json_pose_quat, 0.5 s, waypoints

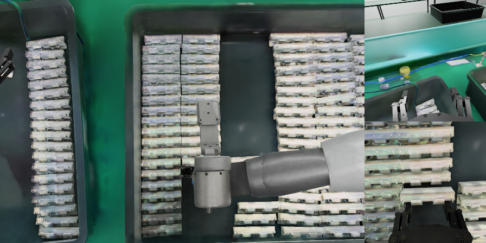R 272 -28 75, 17 1 -99, 0 -100 -1, 55. L 464 339 325, 92 -25 -29, -26 -97 1, 72. Camera 177 20 1046, 20 -1 -98, -4 -100 0
{"right": {"position": [0.272, -0.028, 0.075], "rotation": [0.004, -0.996, 0.002, -0.085], "gripper": 0.055}, "left": {"position": [0.464, 0.339, 0.325], "rotation": [0.082, 0.796, -0.100, 0.591], "gripper": 0.072}}

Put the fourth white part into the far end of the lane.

{"right": {"position": [0.284, -0.031, 0.102], "rotation": [0.008, -0.996, 0.000, -0.089], "gripper": 0.044}}
